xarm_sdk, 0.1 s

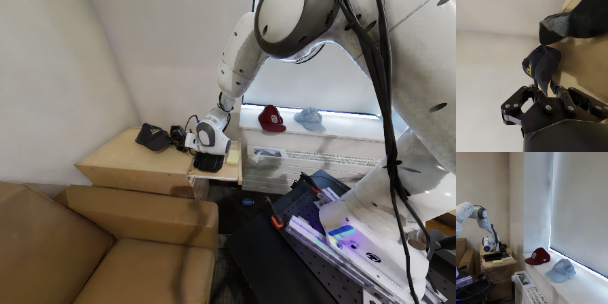R 723 332 74, 79 58 -18, -14 -11 -98, 36. Camera 72 400 480, 63 -45 -63, -54 -84 5
arm.set_servo_cartesian([723.2, 331.9, 74.0, -100.2, -0.4, -53.6])
arm.set_gripper_position(356)

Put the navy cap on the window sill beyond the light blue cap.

arm.set_servo_cartesian([722.1, 331.3, 106.5, -87.6, 0.2, -53.0])
arm.set_gripper_position(135)
